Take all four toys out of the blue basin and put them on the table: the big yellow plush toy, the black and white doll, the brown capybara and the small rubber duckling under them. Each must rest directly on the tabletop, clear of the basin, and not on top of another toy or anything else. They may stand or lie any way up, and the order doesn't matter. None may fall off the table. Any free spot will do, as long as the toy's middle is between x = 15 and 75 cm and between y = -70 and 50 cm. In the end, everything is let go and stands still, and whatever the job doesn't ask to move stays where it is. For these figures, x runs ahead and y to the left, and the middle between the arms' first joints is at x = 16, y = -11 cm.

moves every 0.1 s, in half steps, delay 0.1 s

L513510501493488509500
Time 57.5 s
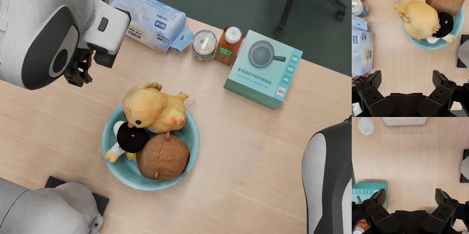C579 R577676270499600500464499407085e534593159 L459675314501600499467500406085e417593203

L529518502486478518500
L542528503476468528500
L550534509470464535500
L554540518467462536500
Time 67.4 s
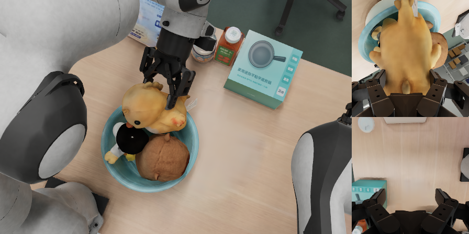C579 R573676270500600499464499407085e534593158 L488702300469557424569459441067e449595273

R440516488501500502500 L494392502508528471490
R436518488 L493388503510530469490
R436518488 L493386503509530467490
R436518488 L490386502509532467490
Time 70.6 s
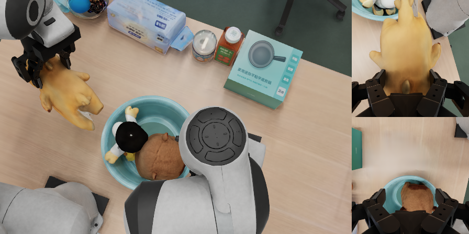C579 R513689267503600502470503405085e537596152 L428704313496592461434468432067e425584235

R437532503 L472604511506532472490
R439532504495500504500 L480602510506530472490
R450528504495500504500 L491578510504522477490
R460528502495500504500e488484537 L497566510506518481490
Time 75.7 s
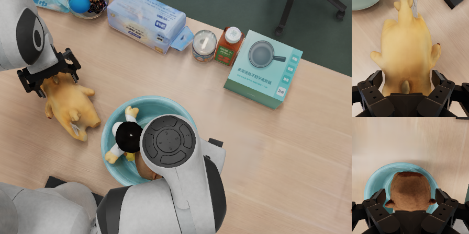C579 R500702266503600501470502405085e534592162 L423733315509593465413490451083e427587256

R496548506 L490442523
R495542508 L486446518
R495538510 L485454510
R495536510 L484460508496502506500
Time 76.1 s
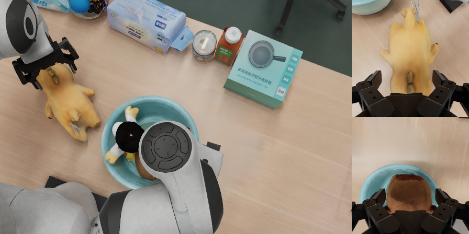C579 R500707265504600502471503404085e534591164 L424725318511593466414492450085e426586251

R495534510 L484464508496502506500
R497532510 L483468506496504506500
R498530511 L485472506495504504500
R498530511 L485474506495504504500
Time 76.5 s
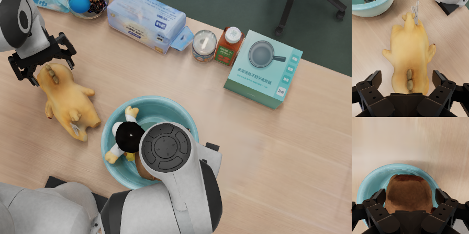C579 R499710265504600501471502404085e533590167 L424720319511594466414492450085e425585248

R498528511 L485476506496504506500
R500528511 L483476506496504506500
R500526511 L484480504496502506500
R500522511 L486484503496502506500
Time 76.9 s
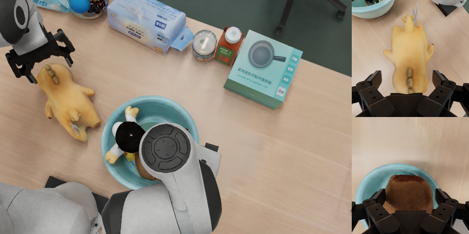C579 R499712265503600501471502404085e533589168 L424718320511593466414492450085e425585247

R500520511 L485490501496502506500
R500518511 L485492501496504506500
R500518511 L485494499496504506500
R500518511 L485494499496504506500
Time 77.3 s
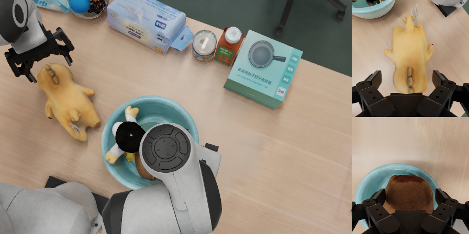C579 R499712265503600501471502404085e533589169 L423717320511594466414492450085e425585246

R500516511 L488494502
R500512506 L493496503
R500506504 L497500503
R497500503
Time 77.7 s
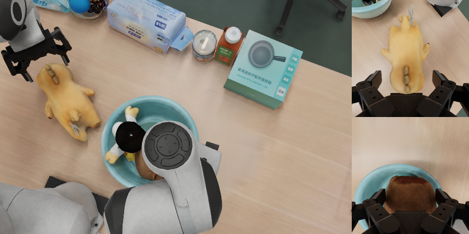C579 R500715266503600501470502405085e533588172 L422716320509593465414489451085e425585246

R497494503 L500504500
R497492503 L502504499
R499492503 L500504500
R501494502 L500504500
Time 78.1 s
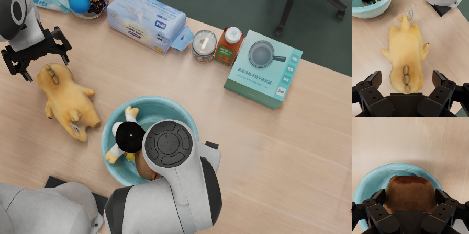C579 R499715267502600501470501405085e533588173 L422715320508593465413489451085e425585246

R502496499 L500504500
R504496499 L500504500
R504498499 L500504500
R504498499 L500504500
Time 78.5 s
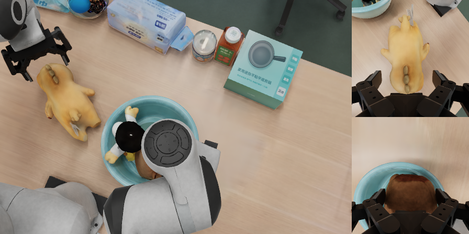C579 R499715267502600501470501404085e532588173 L422715320508593465413489451085e425585246

R504498499e493504488 L500504500
R504498499e493504488 L500504500
R504496499 L500504500
R504496499
R502496499
hold
